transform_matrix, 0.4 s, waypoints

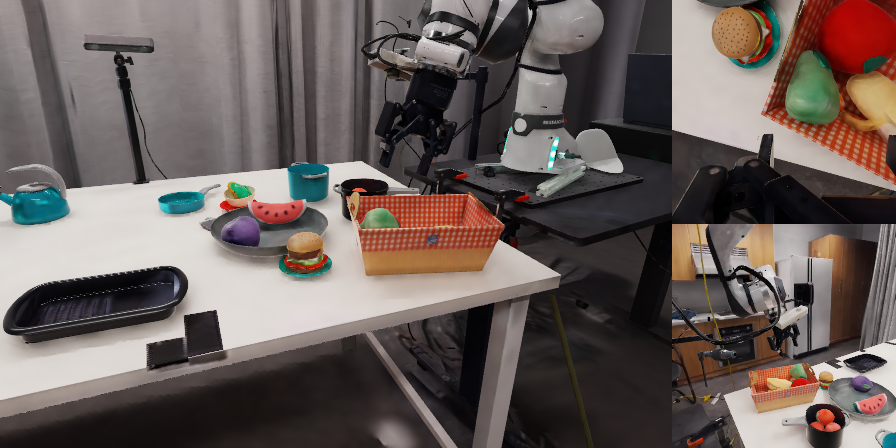R 544 178 192, 30 -6 -95, -95 0 -30, 80. Camera 990 777 392, -43 -82 -38, -88 47 0
matrix: -0.021 -0.952 0.304 0.544 -0.998 0.003 -0.058 0.178 0.055 -0.305 -0.951 0.192; gripper: 0.080

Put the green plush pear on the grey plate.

matrix: -0.039 -0.954 0.297 0.575 -0.996 0.014 -0.086 0.164 0.077 -0.299 -0.951 0.097; gripper: 0.079
